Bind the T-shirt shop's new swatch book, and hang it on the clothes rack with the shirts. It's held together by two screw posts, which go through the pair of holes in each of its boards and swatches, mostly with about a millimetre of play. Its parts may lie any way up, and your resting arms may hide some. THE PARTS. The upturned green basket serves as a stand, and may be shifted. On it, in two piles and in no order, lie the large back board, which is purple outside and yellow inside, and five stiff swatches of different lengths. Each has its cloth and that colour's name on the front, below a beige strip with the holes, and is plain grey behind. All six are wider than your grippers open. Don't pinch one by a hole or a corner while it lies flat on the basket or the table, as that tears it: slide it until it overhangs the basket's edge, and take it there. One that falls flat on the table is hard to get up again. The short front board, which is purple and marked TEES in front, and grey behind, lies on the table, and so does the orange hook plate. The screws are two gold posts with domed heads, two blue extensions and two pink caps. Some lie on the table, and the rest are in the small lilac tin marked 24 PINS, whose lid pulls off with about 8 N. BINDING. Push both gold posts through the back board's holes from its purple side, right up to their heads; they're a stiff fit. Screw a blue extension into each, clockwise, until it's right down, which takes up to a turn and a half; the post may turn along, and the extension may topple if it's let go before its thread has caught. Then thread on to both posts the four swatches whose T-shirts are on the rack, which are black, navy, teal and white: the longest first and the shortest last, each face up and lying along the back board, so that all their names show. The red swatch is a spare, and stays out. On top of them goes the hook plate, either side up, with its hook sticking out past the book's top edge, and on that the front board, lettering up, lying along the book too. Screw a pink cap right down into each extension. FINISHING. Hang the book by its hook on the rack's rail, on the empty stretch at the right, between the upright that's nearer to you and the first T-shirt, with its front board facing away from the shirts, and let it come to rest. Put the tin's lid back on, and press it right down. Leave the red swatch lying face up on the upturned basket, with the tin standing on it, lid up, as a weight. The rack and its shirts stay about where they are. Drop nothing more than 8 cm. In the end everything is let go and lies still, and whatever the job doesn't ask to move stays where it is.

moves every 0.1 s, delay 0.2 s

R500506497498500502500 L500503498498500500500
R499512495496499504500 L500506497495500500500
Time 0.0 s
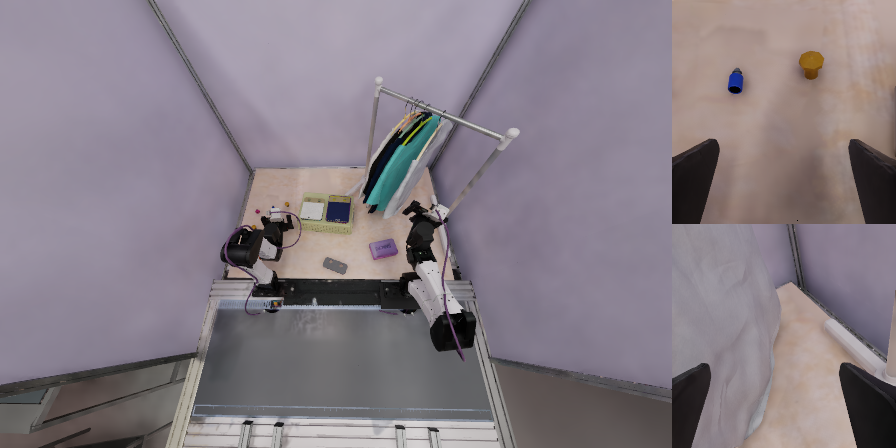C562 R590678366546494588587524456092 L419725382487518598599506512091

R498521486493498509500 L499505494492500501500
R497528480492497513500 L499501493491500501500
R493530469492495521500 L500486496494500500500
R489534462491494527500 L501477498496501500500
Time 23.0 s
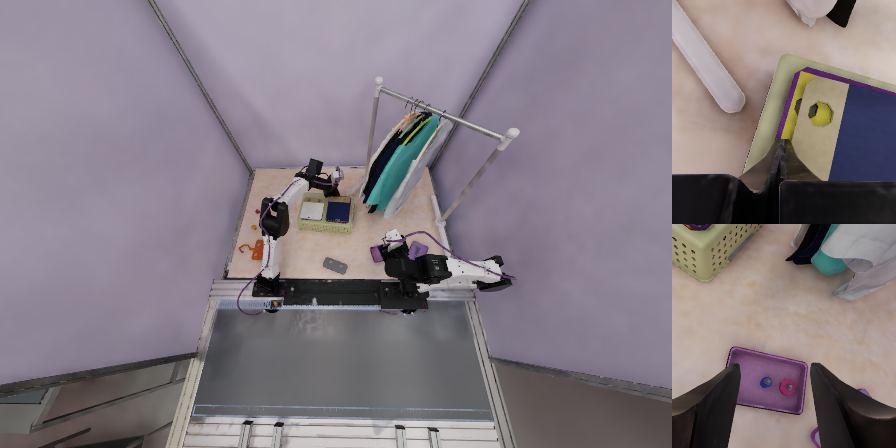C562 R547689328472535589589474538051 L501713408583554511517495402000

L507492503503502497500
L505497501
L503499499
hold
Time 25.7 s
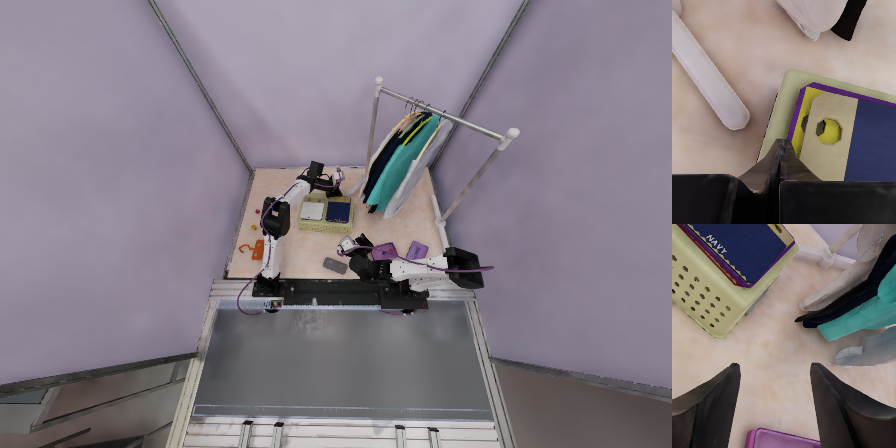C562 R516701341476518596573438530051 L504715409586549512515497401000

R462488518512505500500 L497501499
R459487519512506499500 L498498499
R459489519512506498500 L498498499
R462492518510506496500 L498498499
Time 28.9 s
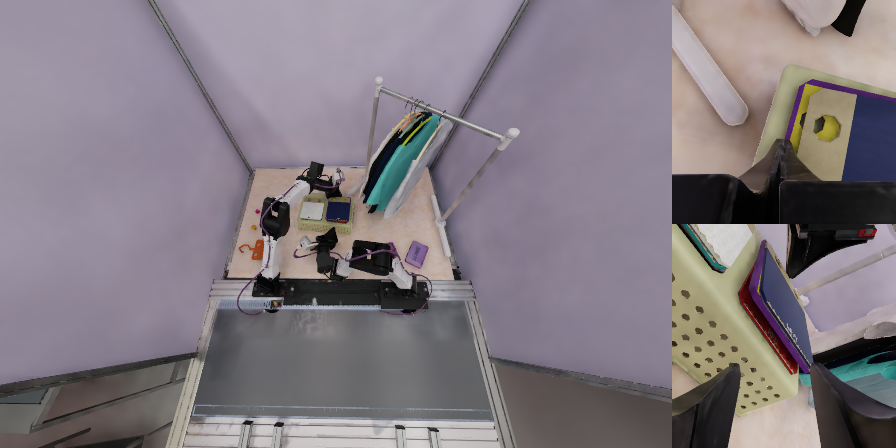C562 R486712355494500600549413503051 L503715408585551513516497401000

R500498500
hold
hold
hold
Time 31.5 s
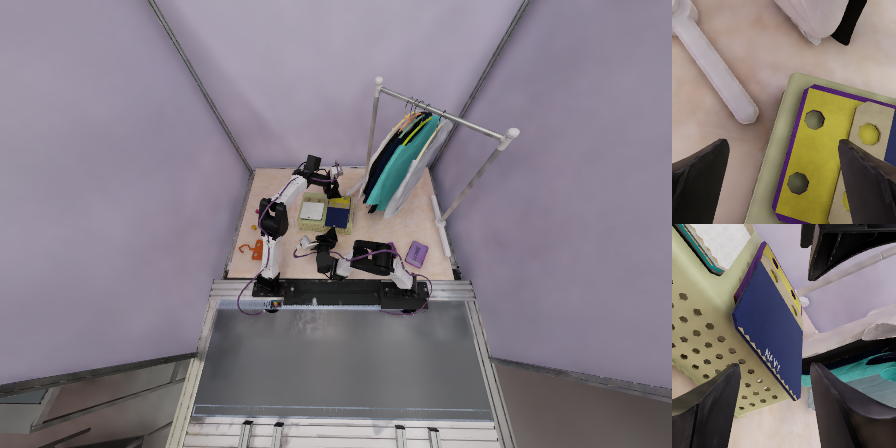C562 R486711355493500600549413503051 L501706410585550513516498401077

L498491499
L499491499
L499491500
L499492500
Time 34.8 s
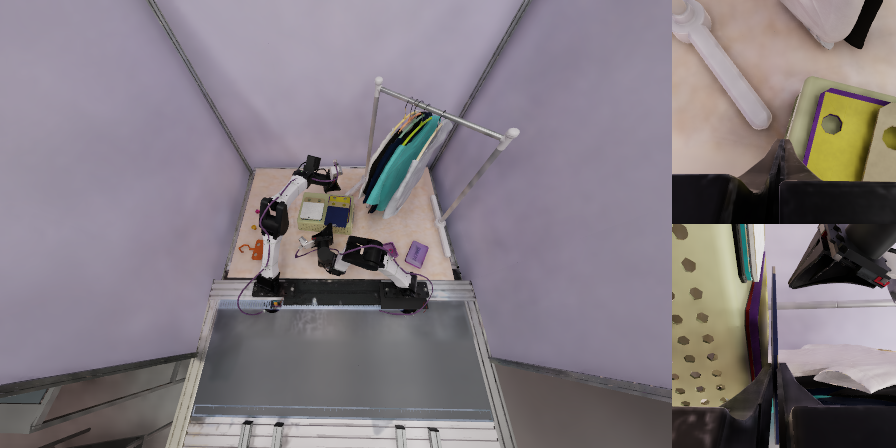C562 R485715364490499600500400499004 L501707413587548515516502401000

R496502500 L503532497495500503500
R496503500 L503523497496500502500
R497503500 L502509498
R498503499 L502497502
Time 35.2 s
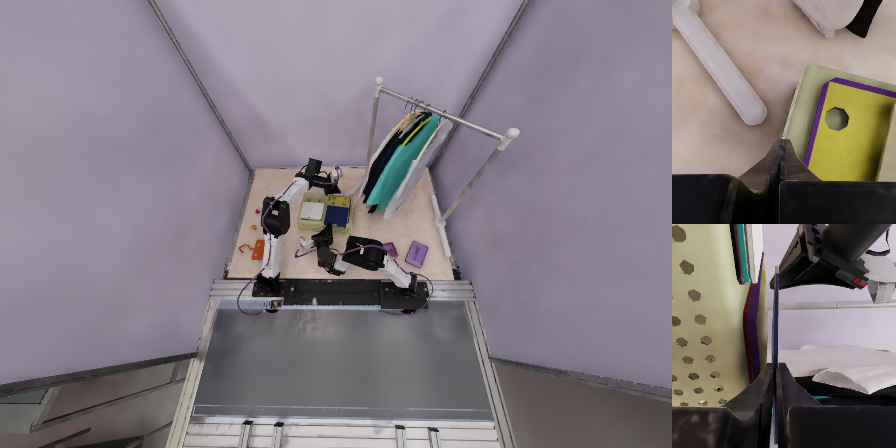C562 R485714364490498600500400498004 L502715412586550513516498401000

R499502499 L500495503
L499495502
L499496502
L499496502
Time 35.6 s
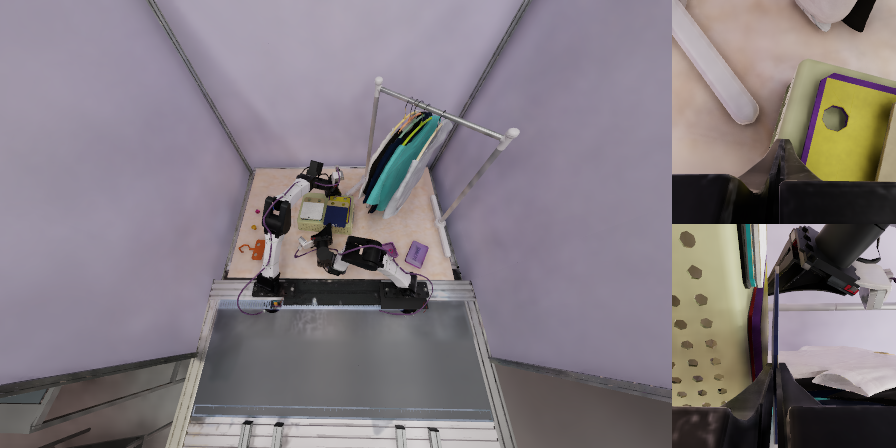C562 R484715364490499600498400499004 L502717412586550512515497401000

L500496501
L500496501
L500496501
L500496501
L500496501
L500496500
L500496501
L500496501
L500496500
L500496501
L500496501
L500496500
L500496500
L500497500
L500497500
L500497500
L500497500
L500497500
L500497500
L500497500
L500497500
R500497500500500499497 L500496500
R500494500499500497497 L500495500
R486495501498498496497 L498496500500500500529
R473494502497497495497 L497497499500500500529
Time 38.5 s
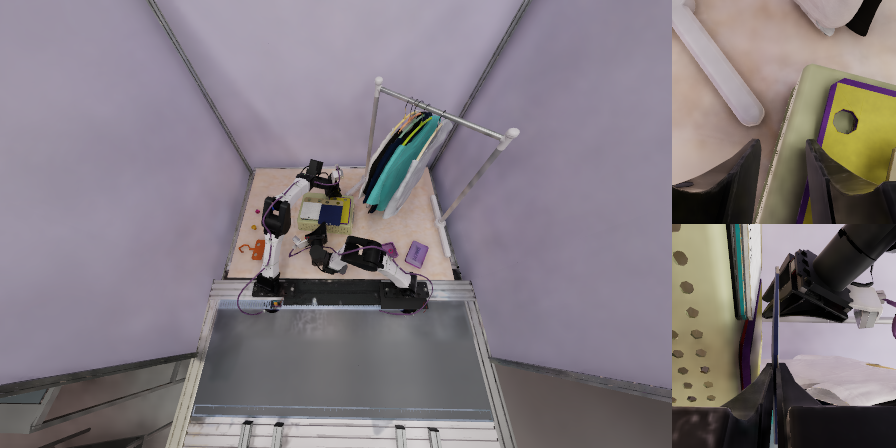C562 R475712365489500599496400500004 L502715413586550513516499401041

R452507504496494499497 L493508496498500501517
R455502504497494502497 L491511496497500501505
R469505502498496503497 L491512496497500501500
R482511501499497502497 L491512496497500501500
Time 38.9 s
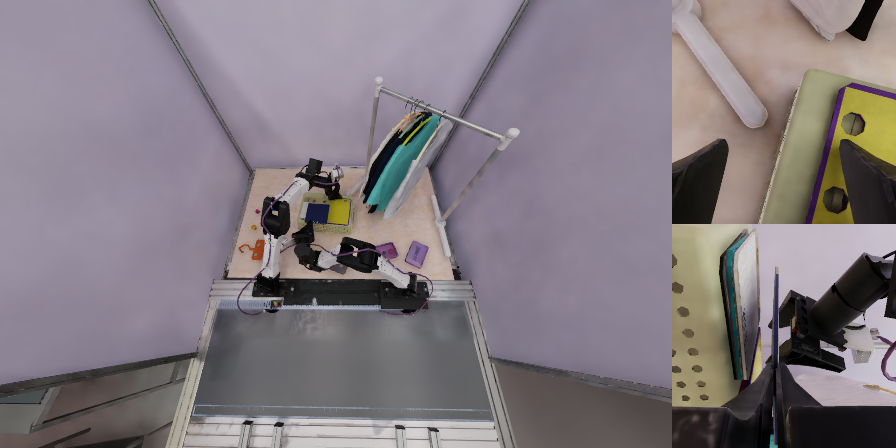C562 R460711366485502599498400502004 L502713413586549514516500401079

R493517500 L491509493495501502500
R498518500499499499497 L491507489492501503500
R498511500499499500537 L490494491493501502500
R498503500500499502537 L490479497497501501500
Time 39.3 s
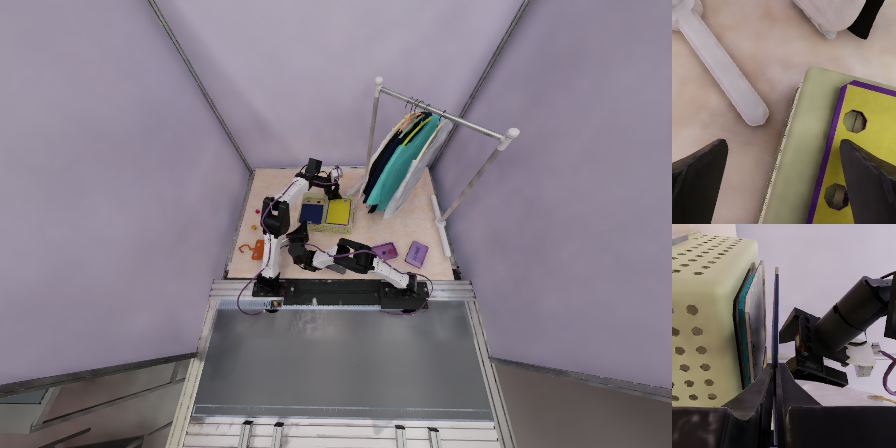C562 R454713367482503598499400503004 L501713413586550514516499401079

R498499496500499503531 L490475502500501500500
R499499492 L489477503501501499500
R499499482500500504500 L491491500
R500499474500500505500 L493500497
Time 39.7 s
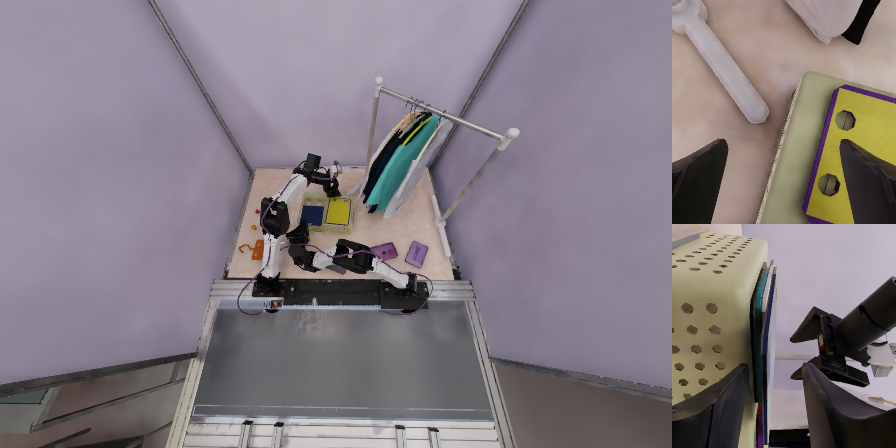C562 R454715366482504598497400503040 L500706413585550514517499401079

R519496476499502516500 L495504495497502500500
R539493482499505527500 L497504496
R558491491498508532508 L497503497
R563478497499510538508 L497503497
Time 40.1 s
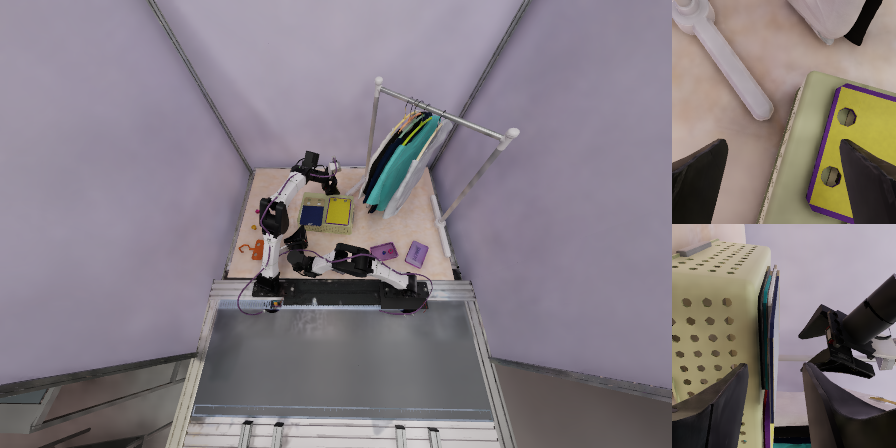C562 R453717359479504598500400504040 L499704414585551514517499402079

R562472499499510539508 L497504498
R561474499499510537500 L498505498
R555481500499509531500 L499504499
R548486500499508527500 L500504499
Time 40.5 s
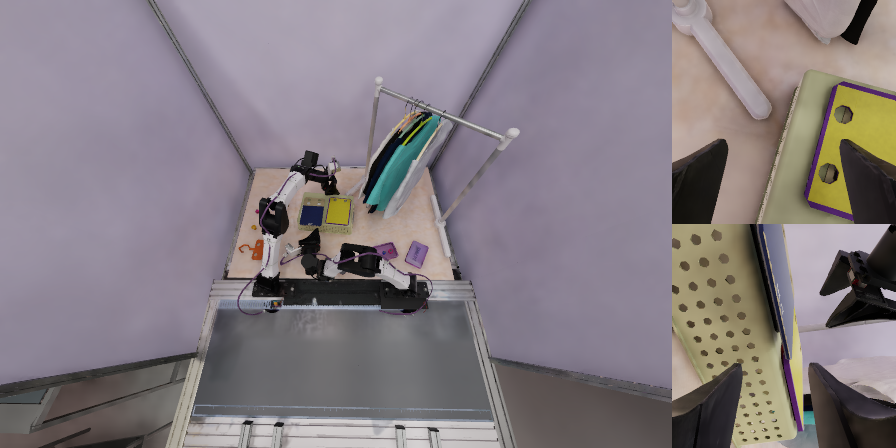C562 R470717355484502599522403506049 L498703413585550513516498401079

R536489502500506521500 L501504499
R528491502500505516500 L501504500
R519491503500504512500 L501504500
R515491503500504510500 L500504500
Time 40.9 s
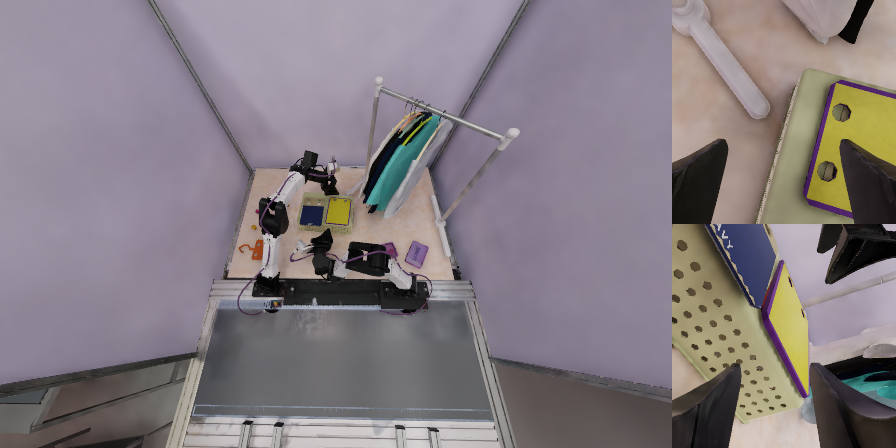C562 R481715354489501599540409506050 L498703413586550512515498401079

R512490503500503508500 L500504500
R511490504500503507500 L500504500
R511491504500503506500 L500504500
R511491504500503505500 L501504500
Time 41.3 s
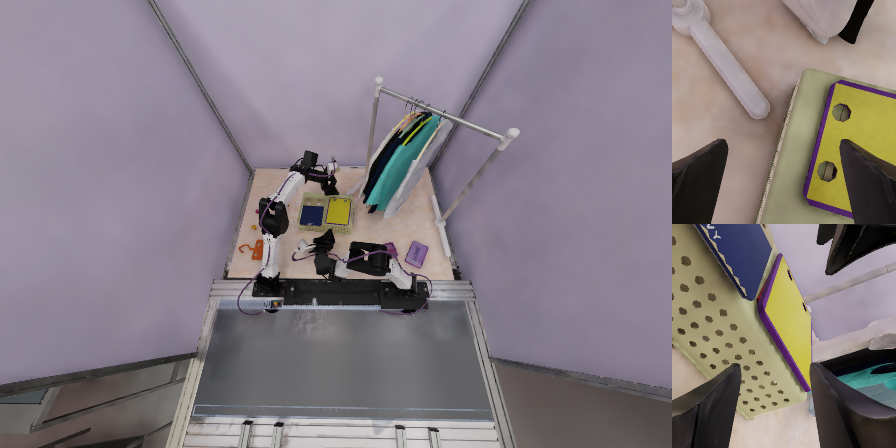C562 R483715354490501599545411505050 L498703413586550512515498401079

R510493503500502504500 L500504500
R506496501 L500504500
R502500500 L500504500
L500504500
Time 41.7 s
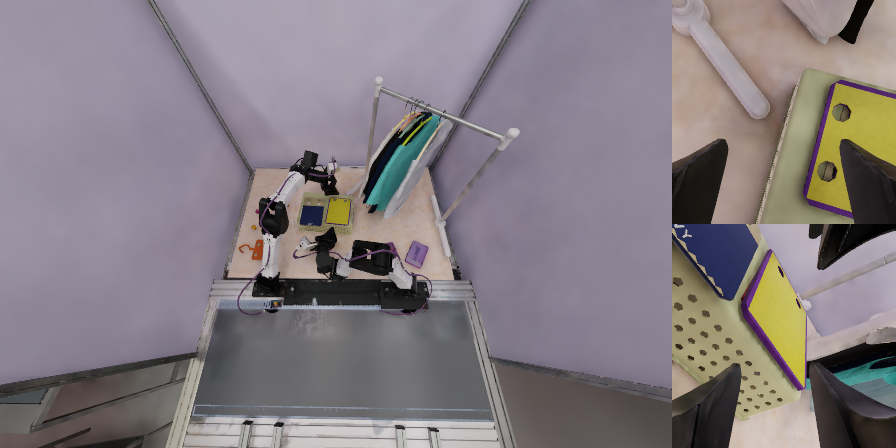C562 R485712355492500600549413504050 L498703413586550512515498401079

L500504500
L500503500
L500503500
L502504502501500500485
L504504503503500499485
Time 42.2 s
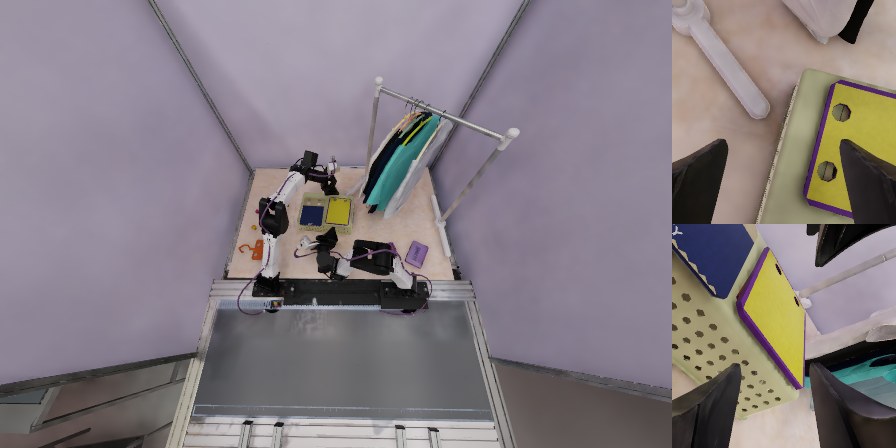C562 R486712355492500600550413504050 L498703413586550512515498401079

L508509501503499499460
L511514498503499499460
L512514493502499500460
L514507491502499500467
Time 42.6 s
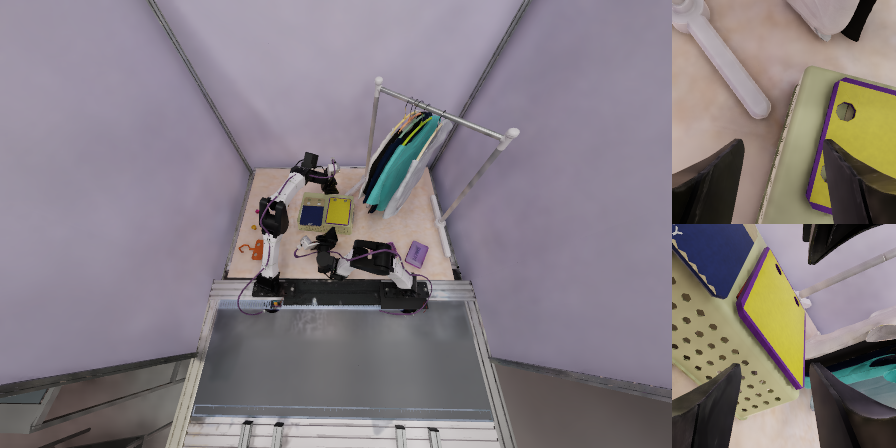C562 R486712355492500600550413504050 L498707413586550513516498401045

L513497494504499500477
L510490496504499500491
L506486499505498500500
L503484500505498500500
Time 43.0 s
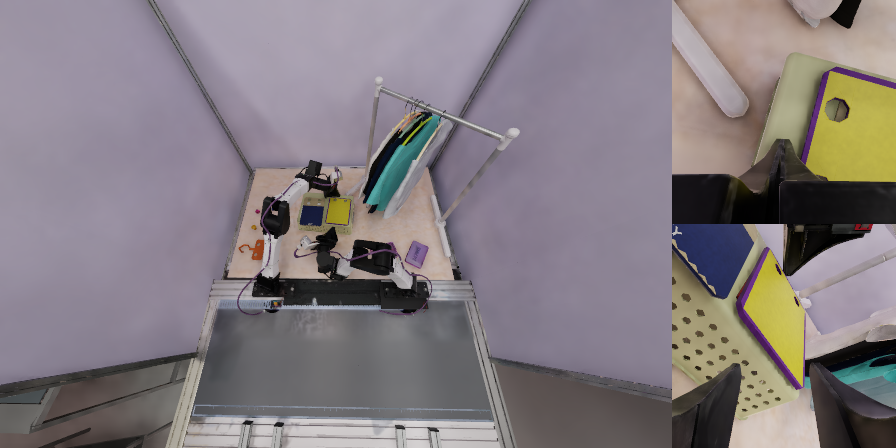C562 R486712355492500600550413504050 L501716409585551509515494401000

L502483500504498500500
L503480500505498500500
L503480500505498500500
L503483502505498500500
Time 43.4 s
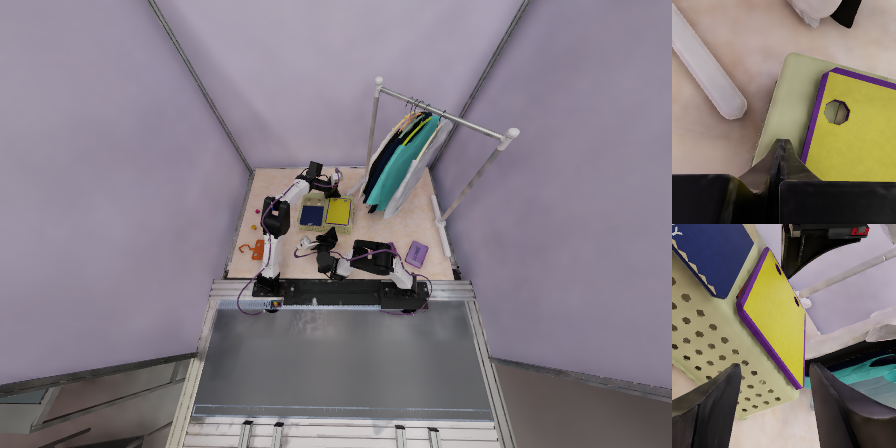C562 R486712355492500600550413504050 L501717409585551510515494401000

L504486503506499499500
L503490503506499499500
L502495502504499499500
L501498500503499500500
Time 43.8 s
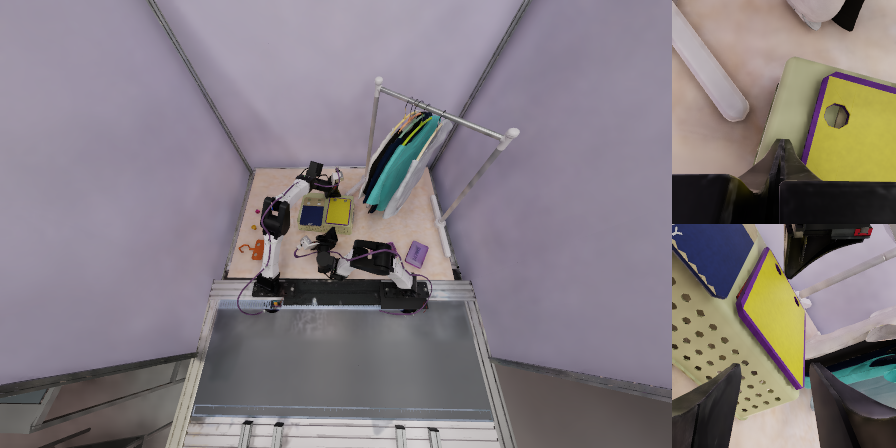C562 R486712355492500600550413504050 L502716409586551511515496401000

L501497500
L500500499
L500502498500499501500
L500502498
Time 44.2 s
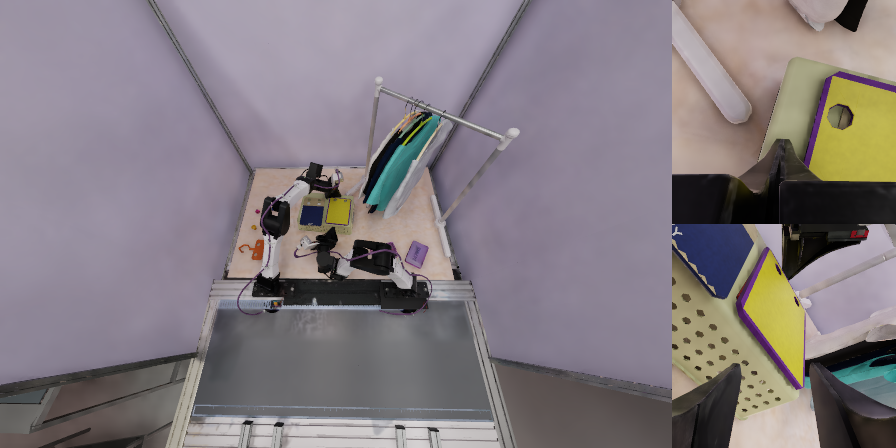C562 R486712355492500600550413504050 L502717410586549512515498401000

L500502498
L500502498
L500502498
L500502498
L500502498
L500502498
L500502498
L500502498
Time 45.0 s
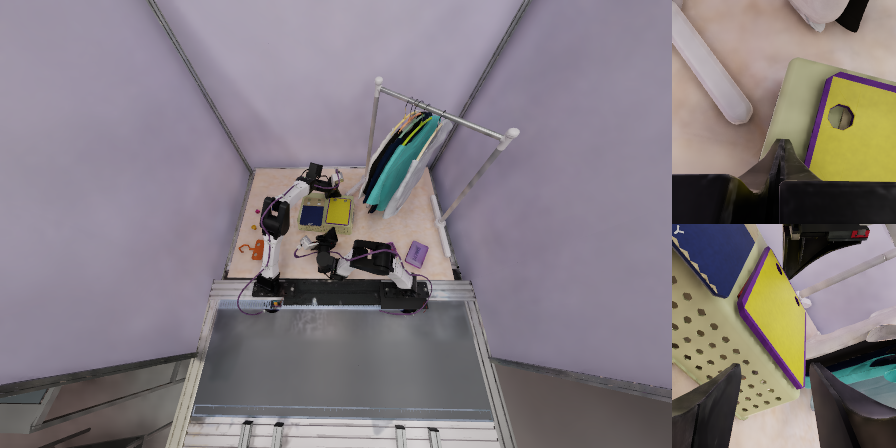C562 R486712355492500600549413504050 L502717410586549513515498401000

L500502498
L500502498
L500502498
L499502498
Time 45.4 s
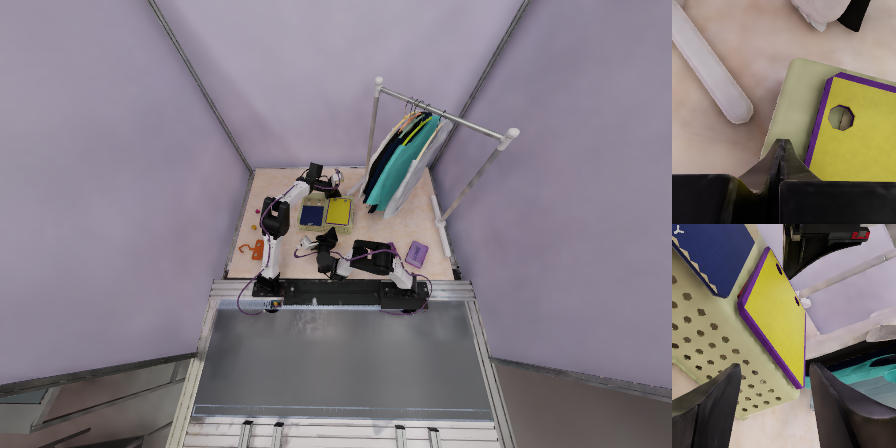C562 R486712355492500600549413504050 L502717410586550513516499401000

L499502498
L498502498499500500540
L497501497499500500540
L496502497499500500540
L496502497499500500518
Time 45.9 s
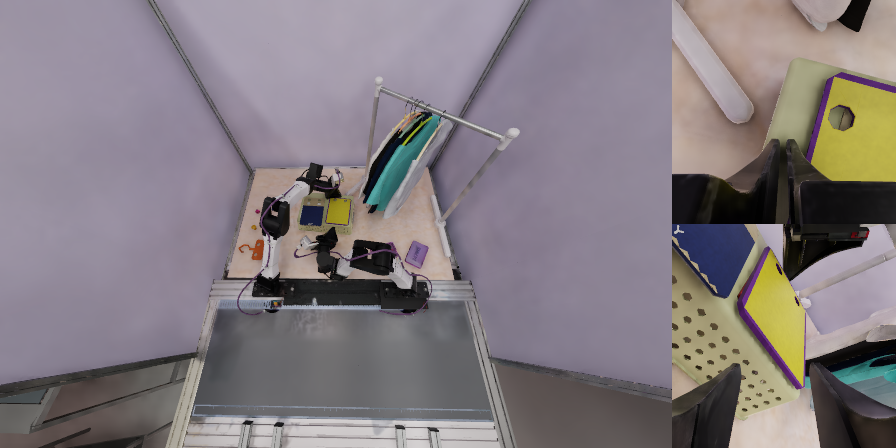C562 R486712355492500600549413504050 L502717410586550514516499401022

L496501498499500500514
L497501498499500500506
L496498496497501501500
L494496494494501502500
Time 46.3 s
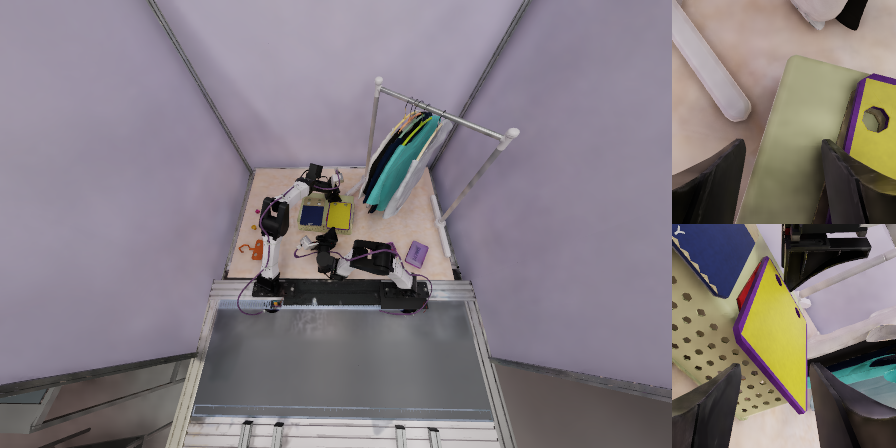C562 R486712355492500600549413504050 L502717409586550514516499401054

L493483496496501502500
L492470501498501501500
L493463508503500499500
L494459512506500497500
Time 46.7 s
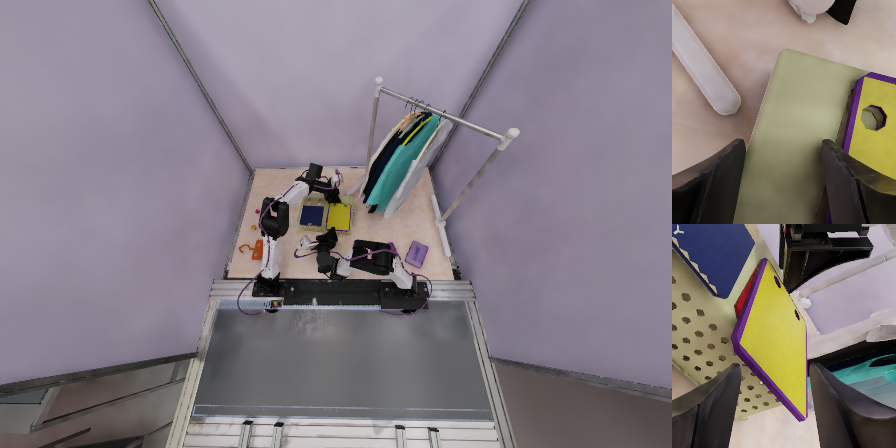C562 R486712355492500600549413504050 L501717406584553511517494402054

L496467511507501497500
L496471511507501497500
L497472513508501496500
L497474513508501496500
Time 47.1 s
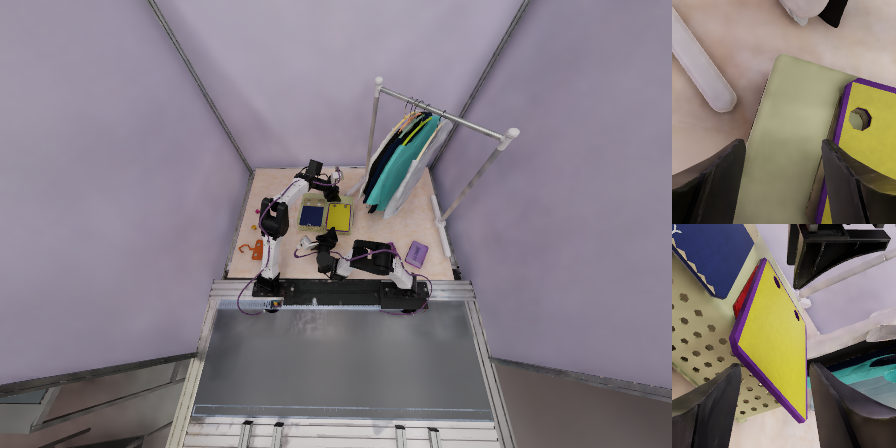C562 R486712355492500600549413504050 L501713406584554509517491402054

L497474513508501496500
L497474514509501496500
L498477512508501496500
L499485507505501497500
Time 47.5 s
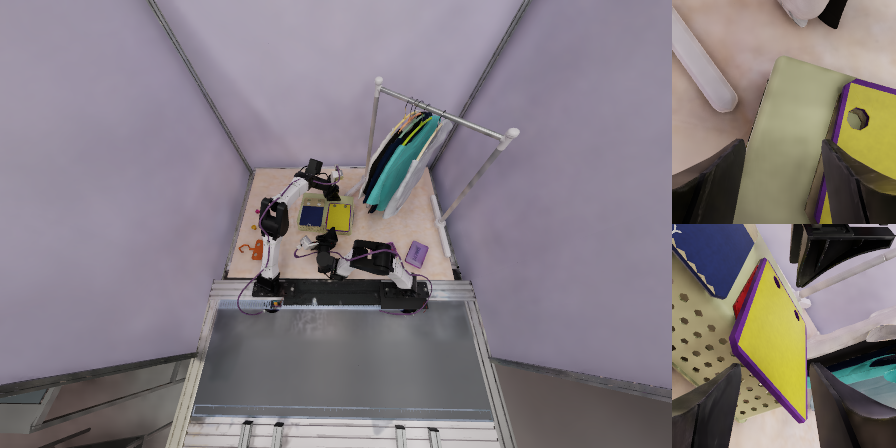C562 R486712355492500600549413504050 L500711407584554510516493402054

L501490502503501498500
L503492500502501498500
L503494499
L503496500
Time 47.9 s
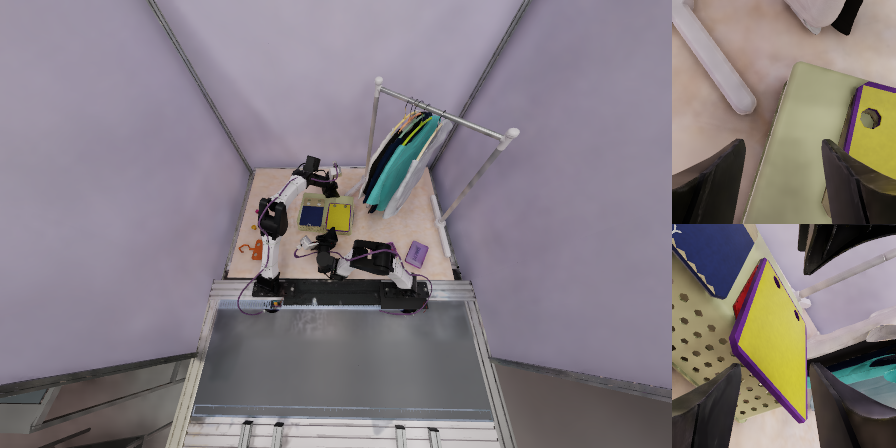C562 R486712355492500600549413504050 L499708409584552513517497401054

L502498500
hold
L501502500
L501502499
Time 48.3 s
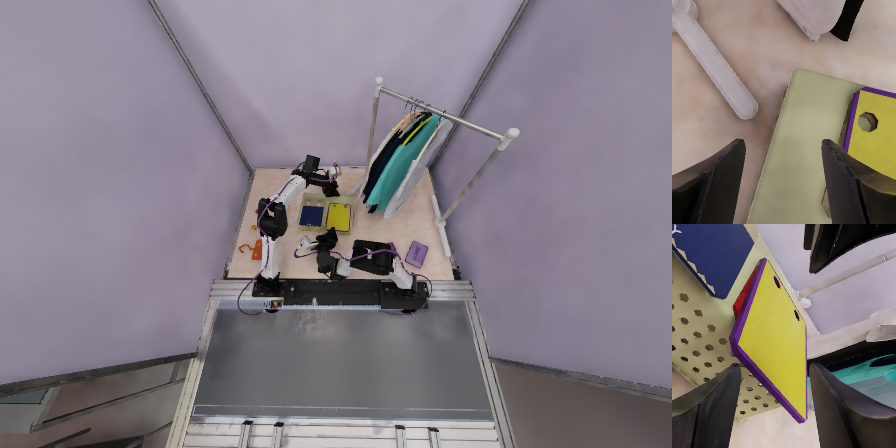C562 R486712355492500600549413504050 L500706409585551513516498401054

L501503499
L501502499
L500503500
L499503500
L499503500
L500503499
R501499499502500494500 L496501496497500501500
R501499499503499488500 L491499493495501501500
R501503498504498479492 L481486496497499501482
R501506497505498473492 L474472499500498500482
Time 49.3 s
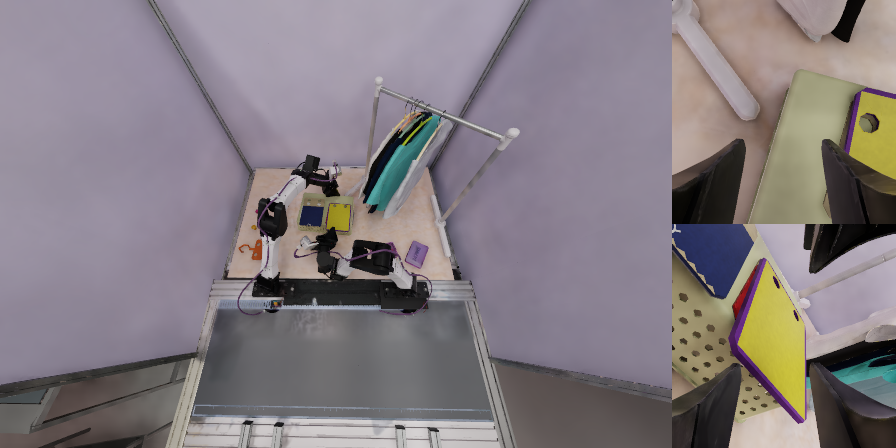C562 R486712355492500600547412504050 L500706409585550513516498401054

R502510497505497469492 L453464503498488501486
R501512496504496466500 L438460503495480503500
R500509498504496471500 L419476498485467509500
R500506501503496476500 L406502493474457514500
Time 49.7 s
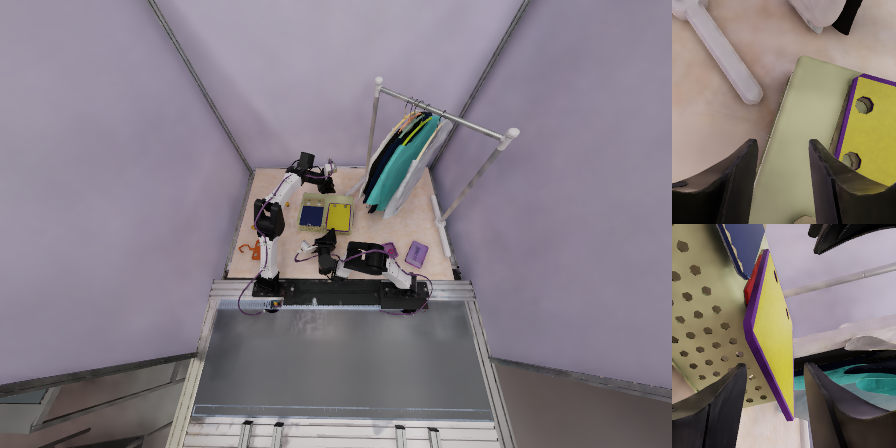C562 R487716355492499600524403501041 L492699410585551517521497402037

R500504506502496484500 L400533491465450518500
R501501510501497491500 L398552492460446520500
R503499513501498496500 L401564492459445521500
R504500514 L404567491460445522500
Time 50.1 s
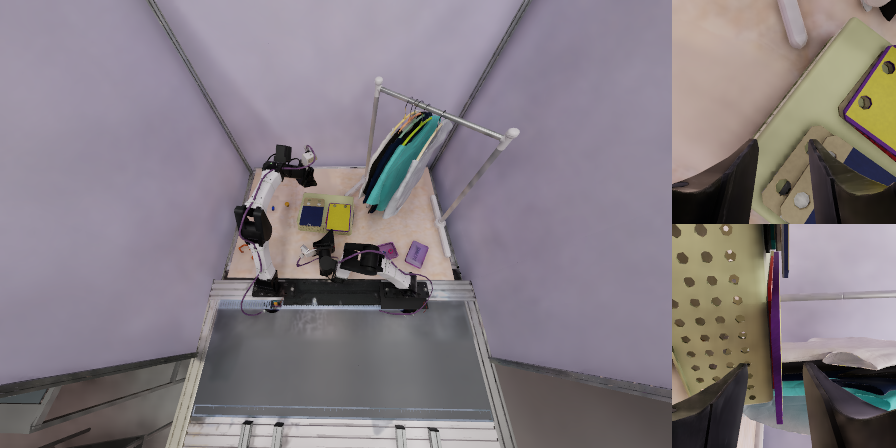C562 R486718355489499599501400499041 L466691412570561538556488418036

R503500510 L414571492462450523500
R501501505 L422575494464455523500
R500500502500498499484 L437573493468463522500
R500500500500498499484 L448567490471469520500
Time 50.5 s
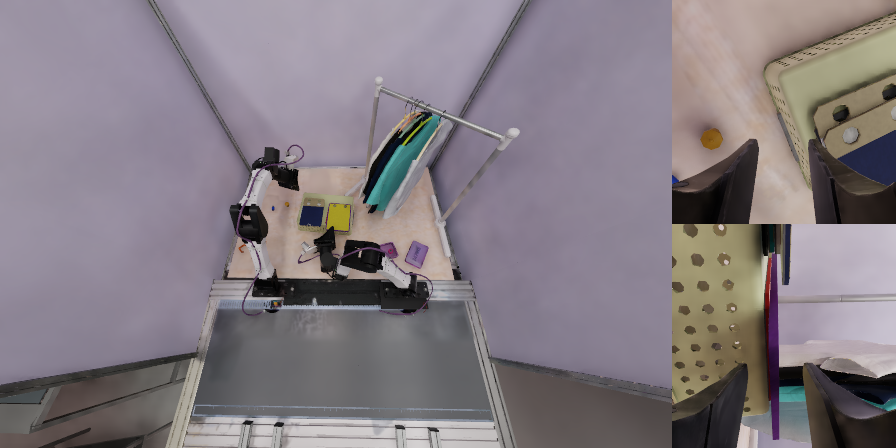C562 R488718359490499599500400499041 L441704412537583542589481460036

R500499500500498499474 L460558491476476518500
R500499500500498499485 L468551494479481516500
R501498500500499499480 L475542494483486514500
R501497500500499499489 L480535494486490511500
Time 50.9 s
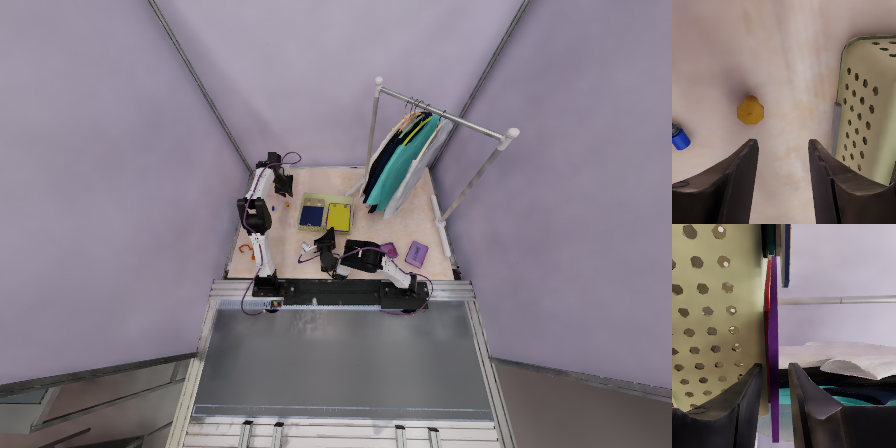C562 R487718360489499599500400498016 L429720412514595528599489489036

R502497500500499499495 L484526490489493509500
R502497500500499499495 L487519490491496507500
R502497500500499499495 L489516490493497506500
R502497500 L490515491493498505500
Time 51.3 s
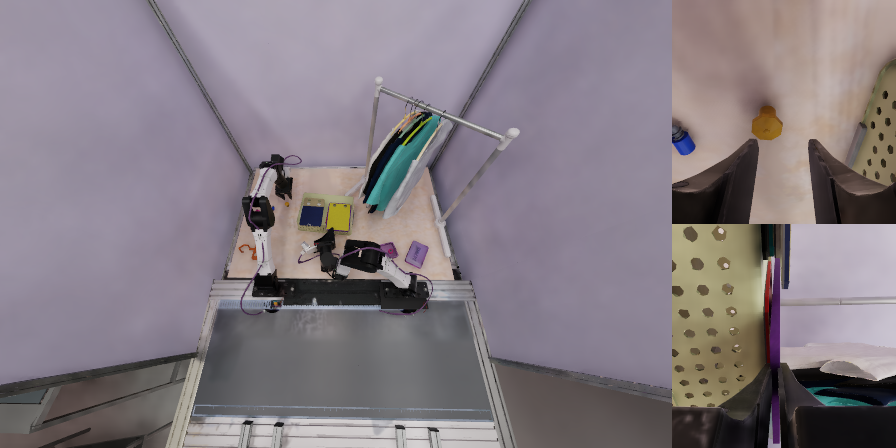C562 R487718360489499599500400498006 L426727413506597522600494498036

R502497500 L490516491493498505500
R501497500 L491515491493498505500
R501496501 L492515492494498505500
R501496501 L494512494495499503500
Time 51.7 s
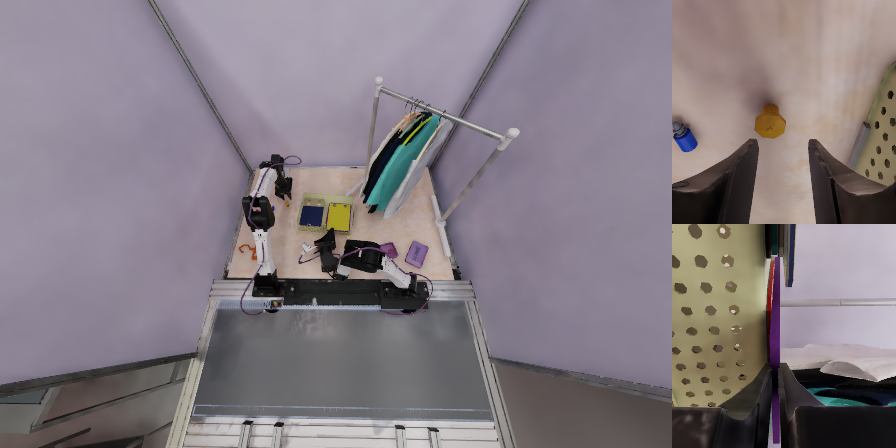C562 R487718359488499599499400499006 L425727413504598521600496499036

R501496501 L496506497497499502500
R500497500 L498501499
R499497500 L499498500
L500497501
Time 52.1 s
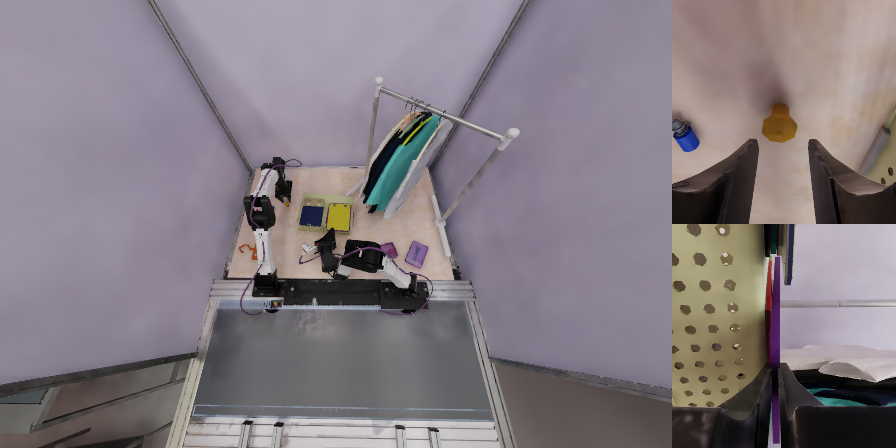C562 R488718359487499599498400499006 L423731411500599515600500500036

hold
hold
hold
hold
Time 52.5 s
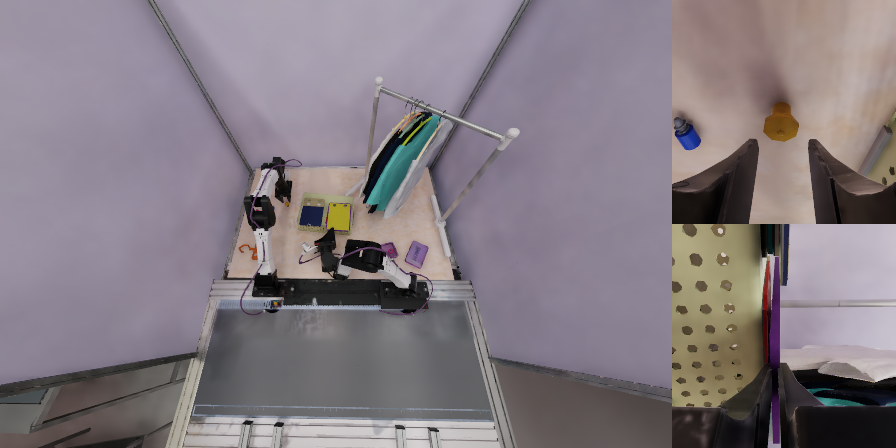C562 R488718359487499599498400499006 L423731411500599515600500500036

hold
L500502503502509500500
L500505506504517500500
L500512504503523500500
L501518500502526500500
L502518496500520499500
L503514496500514498500
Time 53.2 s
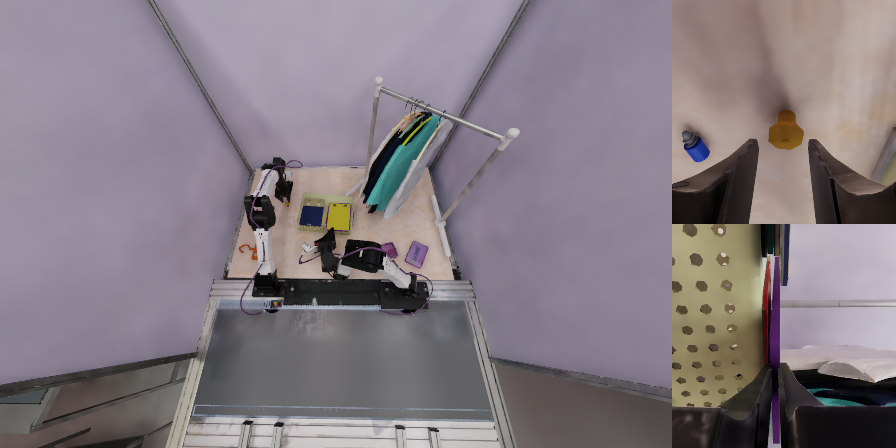C562 R488718359487499599498400499006 L422733411501599516599501489036

L503505500502508498500
L503502501502506498500
L503500500502504498500
L503499500502504498500
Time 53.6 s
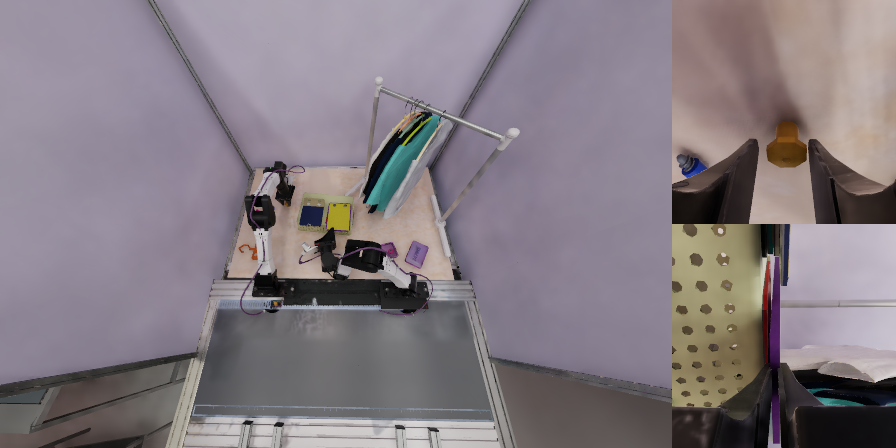C562 R488718359487499599498400499006 L422738410502599514597501478036

L503499499502503498500
L503498499501503498500
L503496499502502498500
L502492502503502499500
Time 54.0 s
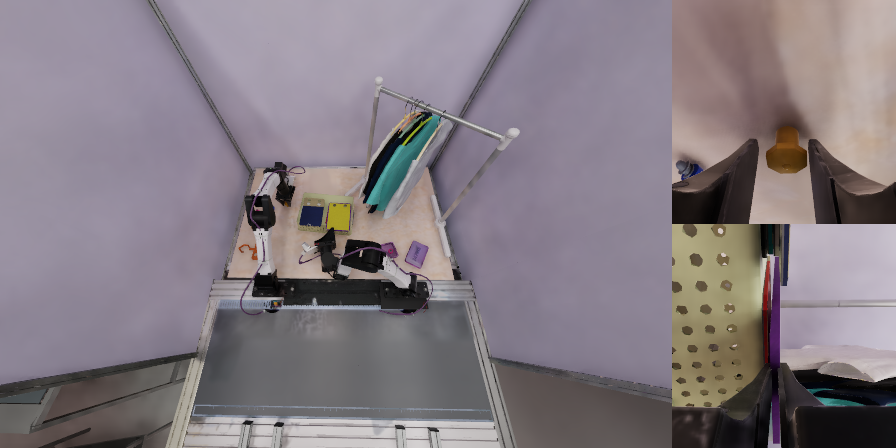C562 R488718359487499599498400499006 L422739410503599513597500476036

L501492502
L500493503
L500497502
hold
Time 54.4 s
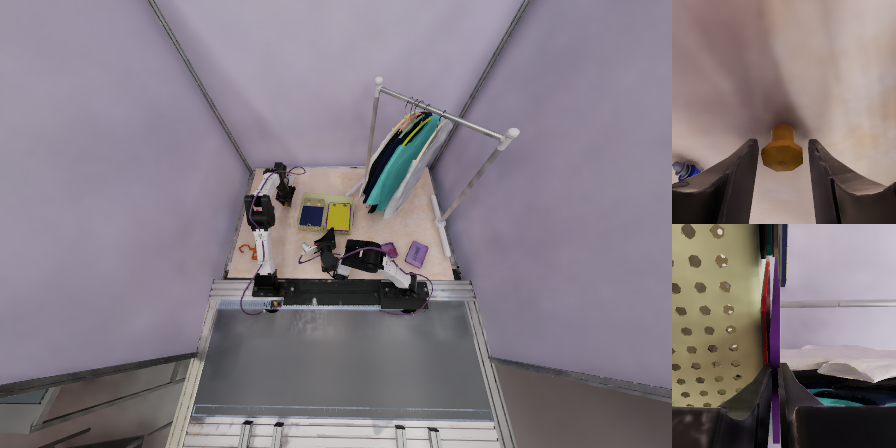C562 R487718359487499599498400498006 L423738410504599515597500474036

hold
hold
R500497500499500498495 L500500500499499500473
R500494500499500496495 L500499500499499500473
R498479499499496501495 L500499500499499500481
